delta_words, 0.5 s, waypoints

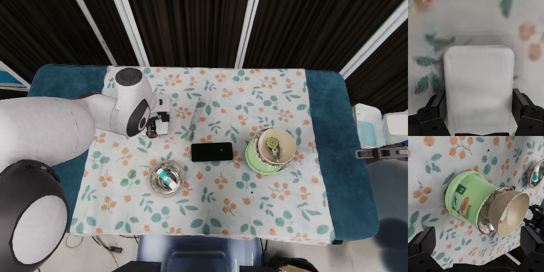R 438 575 175, -70 70 13, -71 -66 -25, 85. L -192 803 354, 0 100 0, 9 0 -100, 60. Camera 828, 1 93 36, 100 -1 0

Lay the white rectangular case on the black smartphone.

R tipaway 0 open 1 L right 15 up 32 near 9 tipaway 0 close 40
